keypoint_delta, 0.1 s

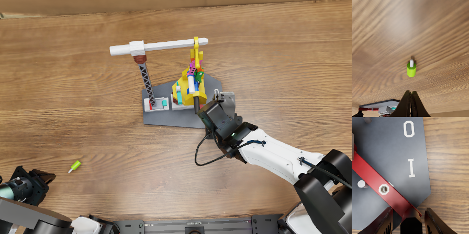R 103 859 285, -1 84 55, 100 0 0, 32. L -381 821 106, 33 86 38, -75 0 66, 2. Camera 900, -3 94 33, 100 4 0

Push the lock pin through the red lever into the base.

R501502499496500499505499500 L500500500503500497496500503
